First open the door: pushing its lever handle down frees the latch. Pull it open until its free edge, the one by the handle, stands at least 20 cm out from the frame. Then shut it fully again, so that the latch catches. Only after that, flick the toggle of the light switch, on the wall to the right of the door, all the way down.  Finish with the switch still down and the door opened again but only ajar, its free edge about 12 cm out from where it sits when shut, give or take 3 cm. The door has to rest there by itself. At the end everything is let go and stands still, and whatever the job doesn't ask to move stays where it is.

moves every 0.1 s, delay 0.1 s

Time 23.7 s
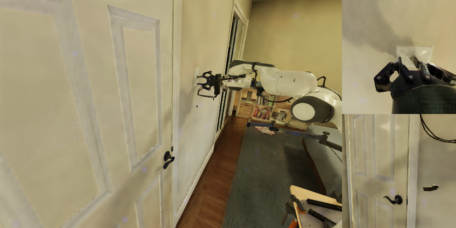C524 R551550528413505550496400503046e648549388

R502517494
R502517494
R502517494
R502517494
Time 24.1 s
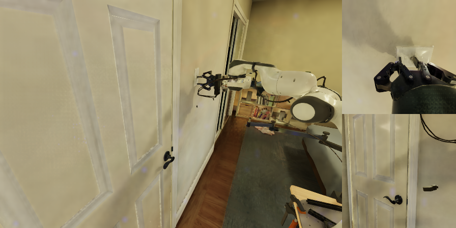C524 R551550528413505550496400503046e648549388

R502517494
R502517494
R502506494
R502496494
R508497490
R513497486
R520501472498498498500
R526506458497497496500
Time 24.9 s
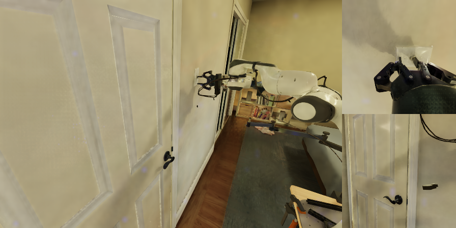C524 R553550527414506550495400504046e650546386

R523514436493495492500
R518521417491492489500
R508531400488490487500
R500538390486489487500
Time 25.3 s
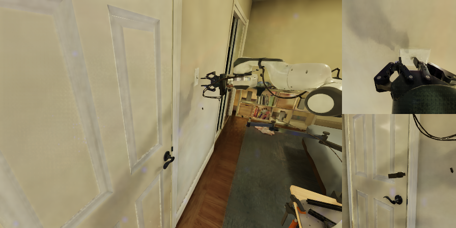C524 R557553515414516548487401510046e654536377

R493545387485489487500
R490549388486490486500
R487552393486491486500
R485552397487492487500
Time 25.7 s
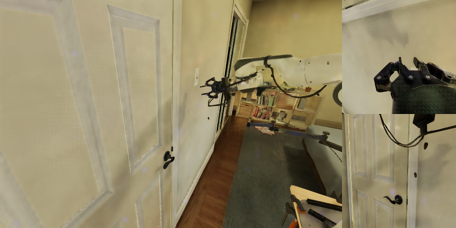C524 R551565489413533536473406521046e658526364

R483553402487492487500
R482554405488492487500
R479554410488493486500
R477555413488493486500
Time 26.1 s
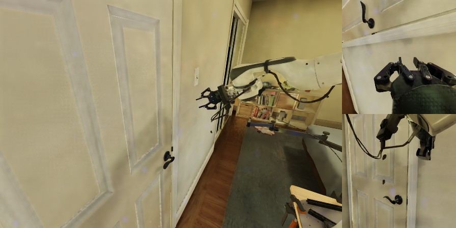C524 R542580465416548525460414530046e659523357

R475556417487492486500
R473557421487492486500
R471559427486492485500
R468562432486492485500
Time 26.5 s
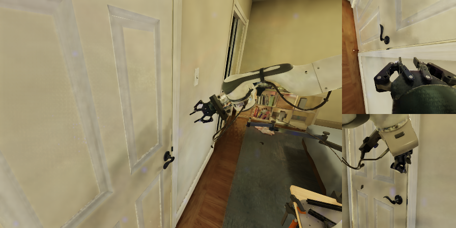C524 R531595443422562512446425537046e656524354

R464566437484491484500
R460568441483490483500
R456569449483490484500
R453569456484490485500
